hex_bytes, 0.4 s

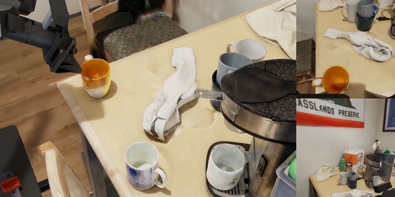R -187 635 703, 77 58 27, 29 7 -96, 69. Camera 805, 0 74 67, 100 0 0

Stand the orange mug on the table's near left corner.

8047FF8068008008000DA
